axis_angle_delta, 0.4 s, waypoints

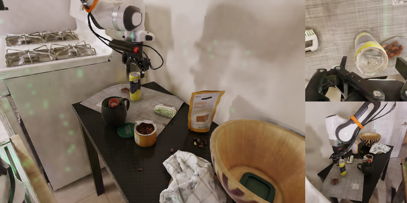R 623 206 141, 0 0 -100, -14 99 0, 88. Camera 107 -428 508, 60 59 -54, 72 -70 4

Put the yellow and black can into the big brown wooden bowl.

position: -0.2 -0.2 -2.8; rotation: -0.36 -0.87 -0.33 0.3
